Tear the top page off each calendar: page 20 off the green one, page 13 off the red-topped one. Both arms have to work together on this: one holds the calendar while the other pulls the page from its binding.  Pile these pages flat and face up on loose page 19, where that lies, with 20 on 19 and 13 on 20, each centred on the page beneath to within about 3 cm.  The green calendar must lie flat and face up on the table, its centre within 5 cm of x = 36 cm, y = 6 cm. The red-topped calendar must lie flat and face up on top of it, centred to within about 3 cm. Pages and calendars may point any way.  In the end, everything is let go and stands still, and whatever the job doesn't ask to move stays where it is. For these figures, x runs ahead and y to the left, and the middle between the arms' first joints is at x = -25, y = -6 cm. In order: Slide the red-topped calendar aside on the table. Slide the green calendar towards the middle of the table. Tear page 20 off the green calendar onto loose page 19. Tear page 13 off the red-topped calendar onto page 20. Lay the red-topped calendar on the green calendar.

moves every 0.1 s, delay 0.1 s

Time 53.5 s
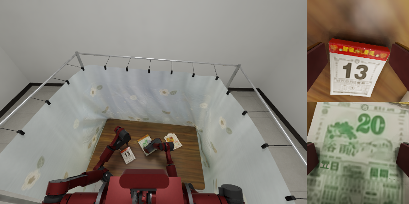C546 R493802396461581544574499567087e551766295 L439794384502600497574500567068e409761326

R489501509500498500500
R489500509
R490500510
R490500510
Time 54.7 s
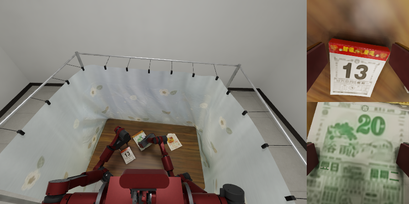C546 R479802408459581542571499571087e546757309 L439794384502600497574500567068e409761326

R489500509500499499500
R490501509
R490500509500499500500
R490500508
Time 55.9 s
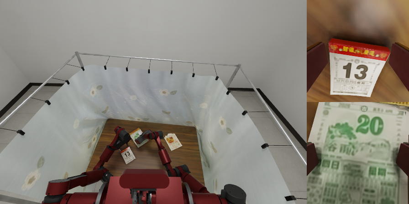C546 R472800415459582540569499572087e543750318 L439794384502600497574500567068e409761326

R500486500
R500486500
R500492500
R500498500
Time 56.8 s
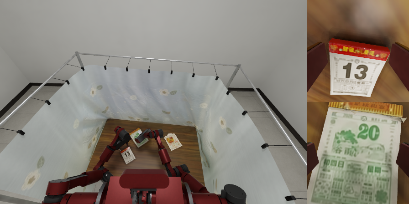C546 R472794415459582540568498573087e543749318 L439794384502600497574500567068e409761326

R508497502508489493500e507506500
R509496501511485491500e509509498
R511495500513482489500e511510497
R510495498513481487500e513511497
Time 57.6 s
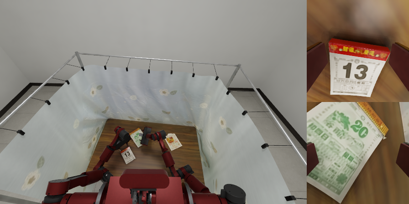C546 R479790413462578549517454587087e551756317 L439794384502600497574500567068e409761326

R504499487513477485500e515510497
R503500486512478485500e514510496
R502500486511480487500e513509496
R501501487510482489500e512508496
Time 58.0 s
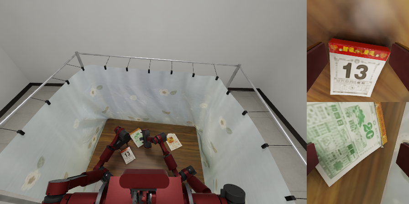C546 R480789408462577551477439575087e557761315 L439794384502600497574500567068e409761326

R501502488508485491500e510507497
R501502490505489493500e507505498
R501501494503494496500e504502499
R500500498501497498500e502501500
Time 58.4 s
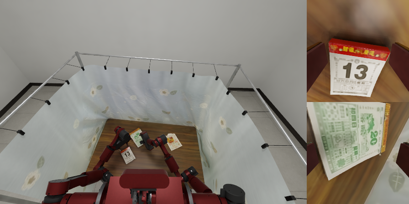C546 R481789403461576552456436563087e561763314 L439794384502600497574500567068e409761326

hold
hold
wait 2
L500500503501502500500e499499501
L503502510503506499500e497498503
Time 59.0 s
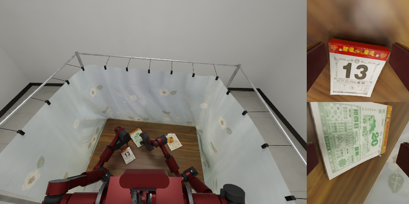C546 R481790403461577551454436561087e561763314 L439794384502600497575500567068e409761326

L507503518506512498500e494498504
L509504525509517498500e491497506
L511504531511521498500e488496507
L513504536513524499500e487495508
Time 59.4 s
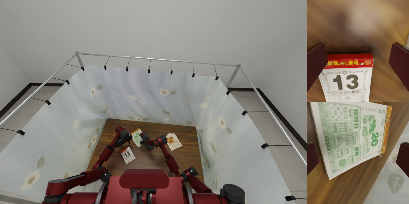C546 R481790403461577551454436561087e561763314 L443796393506600507587492549068e406761328

L515503539515527500500e486495509
L516502539516528500500e484494508
L515501539516529501500e484494508
L514500537516528503500e484493508
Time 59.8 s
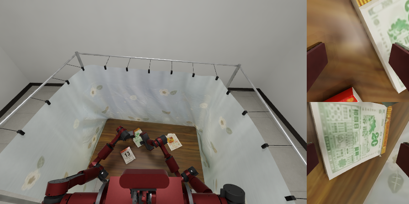C546 R481790403461577551454436561087e561763314 L450797409513596525599485507068e400759331

L514499534516526503500e485494508
L512498530515524503500e486494506
L510498525514521504500e487495506
L508498519511517504500e490496505
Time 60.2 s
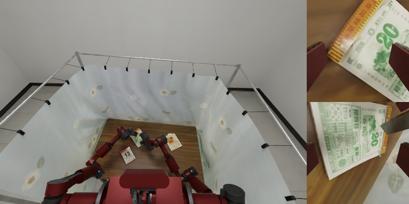C546 R481790403461577551454436561087e561763314 L456797424523588542593494463068e394756335

L506498515508513503500e493496504
L503498509505507501500e495498502
L501500503502502500500e498500500
hold
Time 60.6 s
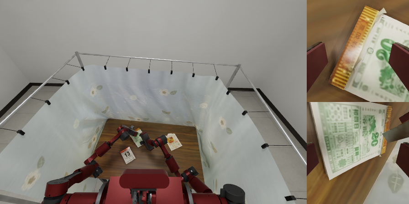C546 R481790403461577551454436561087e561763314 L458796428526585545587499452068e391755336

hold
hold
hold
R502505498500500500460 L501501503500500500460
R503509497500500500460 L502502506500500500460
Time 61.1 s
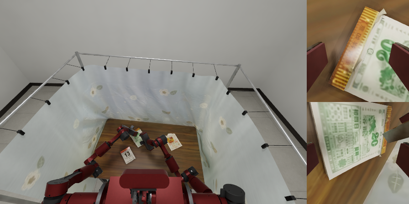C546 R481790403461577551454436561075e561764314 L457796428526585546587499451056e391755336

R503511496500500500467 L502503507500500500460
R503511496500500500480 L502503507500500500468
R503511496500500500493 L502503505500500500490
R503510496 L501503504
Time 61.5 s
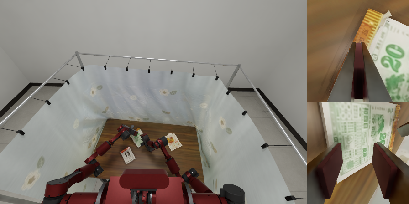C546 R482795401462577551454436561032e563766311 L458798431526585546587500451000e393753337

R503511496 L501503504
R503511496 L501503503
R504511496 L501503502
R504511495 L501503503
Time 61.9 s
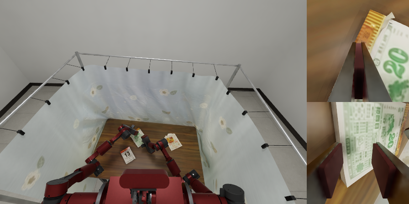C546 R484799399461577551454436561032e565767309 L458799432526585545587500451000e394753338

R500510499 L500503502
R497509503 L500503500
R495505507 L500503500
R493502510 L500503500
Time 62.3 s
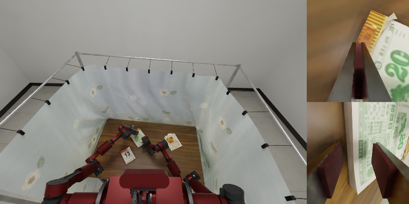C546 R484804400462577551454436562032e565768308 L459800433526585546587500451000e394753338

R495496507 L500503499
R498491503 L499503499
R499488501501500501500 L499503500
R498486502503500502500 L500502500
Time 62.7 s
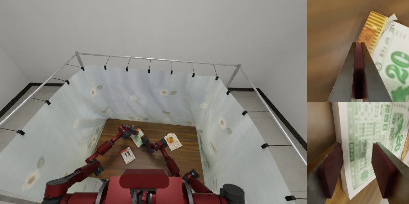C546 R482802401461577551454436561032e564767310 L459800434526585546587499451000e394753338

R499487502503500502500 L500503499
R498488502504500503500 L500502500
R498489503506500504500 L500502500
R499491502506500504500
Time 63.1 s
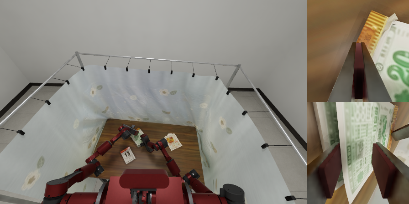C546 R481795403458572556456431557032e565767309 L459801434527584547587499451000e394753338

R499491502505501504500
R498492502504500504500 L499501499
R498494501503500503500
R499495502503500502500
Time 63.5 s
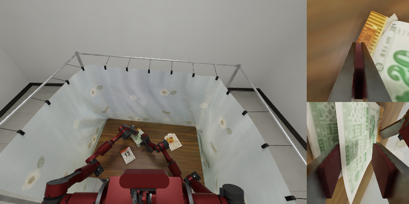C546 R480792404454565560461424552032e567769307 L459801434527584547587500451000e394753338

R498495503503500502500
R498496503503500502500
R499496502502500502500
R499496502502500502500
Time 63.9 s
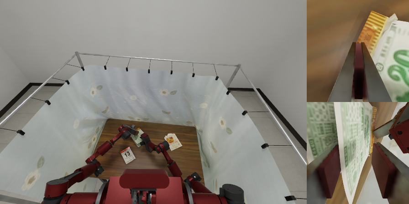C546 R479789405452561563463421549032e567770306 L459801434527584547587500451000e394753338

R499497502
R499497502502500501500
R499497502
R499498501501500501500
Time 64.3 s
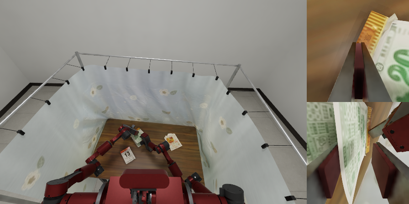C546 R479788406451559565465419547031e568770305 L459801434527584547587500451000e394753338

R499498501501500501500
R499498501502500501500
R499498501
R499498501501500501500
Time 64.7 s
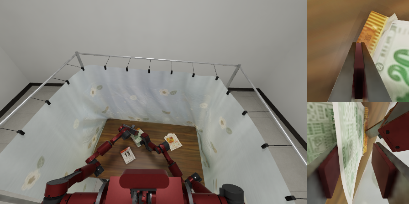C546 R478787406451557566466418545031e568770305 L459801434527584547587500451000e394753338

R499498501
R499498501501500501500
R499498501
R500498501501501501500
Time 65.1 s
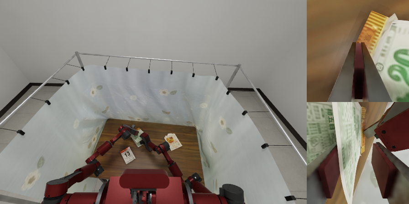C546 R478786407450555567467417544031e568770305 L459801434527584547587500451000e394753338

R499497502
R499498501501500501500
R500499501
hold
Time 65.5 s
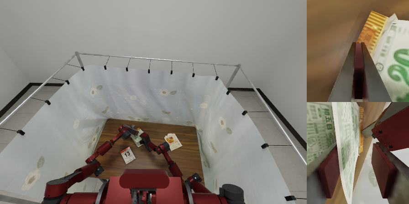C546 R478785407449554568468416543031e568771304 L459801434527584547587500451000e394753338

hold
hold
hold
R500500500501500500469
R500499500501500500469
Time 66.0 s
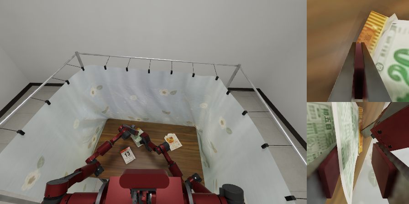C546 R478785407449553568468415542008e569771304 L459801434527584547587500451000e394753337

R500500500500500500493
hold
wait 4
R502498497
R504496495
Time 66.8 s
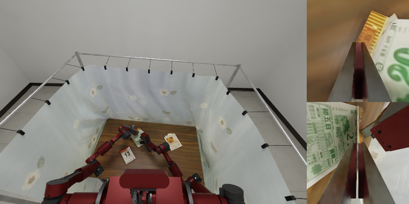C546 R478785407449553568468415542002e569771304 L459801434527584547587500451000e394753337

R505495493
R505495493
R504495494
R502498497
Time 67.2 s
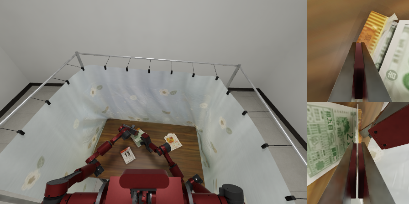C546 R479783404449553568468415542002e570772302 L459801434527584547587499451000e394753338

R501494498 L501494501
R501489499 L501488501
R501487499 L501486502
R501487499 L501486502
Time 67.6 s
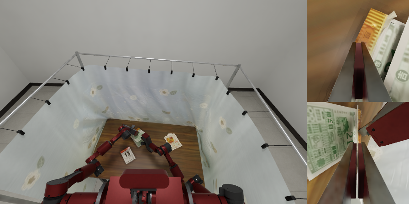C546 R480780403449553567467416542002e570772302 L459800433526585545587499451000e394753338

R501487498 L501485502
R501490499 L500489501
R500496500 L500495501
hold
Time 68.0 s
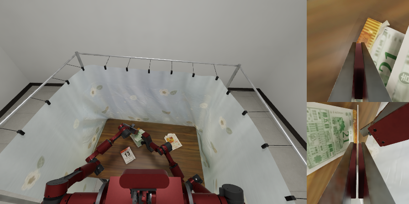C546 R481777402449553568467415542002e569771303 L459796433526585546587500451000e394752339

hold
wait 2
R504499501500501502500e499502495
R515495504502505505500e496506479
R534493508503512509500e492510461
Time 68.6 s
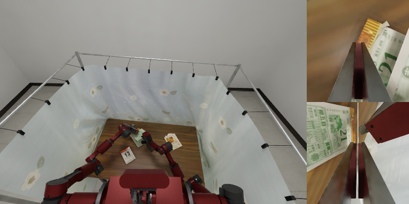C546 R484775404450550570472414542002e568772297 L459795433526585546587500451000e394752339

R559499509504518510500e489511444
R585510507504522507500e488509434
R606522500503526503500e487504430
R617531488501527499500e488498432
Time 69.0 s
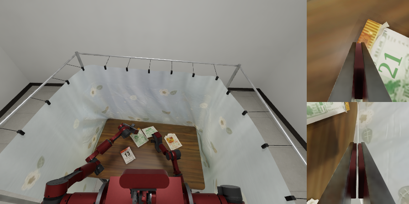C546 R518777408470541586495409541002e564775275 L459795433526585546587499451000e394752339

R611534478500524495500e491495442
R593530473499520493500e493493453
R557519479498512494500e495495471
R521509491499504498500e498498489
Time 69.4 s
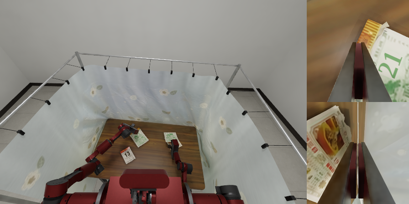C546 R555789399498543590500410543002e561774256 L459795433526585546587499451000e394752339

R504501498
hold
hold
hold
